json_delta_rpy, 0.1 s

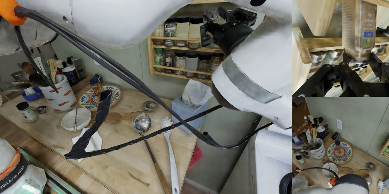R 548 -468 454, 74 58 33, -47 81 -36, 41. Camera 32 -528 525, 68 43 -59, 48 -87 -8

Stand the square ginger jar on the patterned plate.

{"arm": {"position": {"x": -5.0, "y": 0.3, "z": 3.2}, "rotation": {"roll": 0.0, "pitch": 0.7, "yaw": 0.0}, "grip": 0.02}}
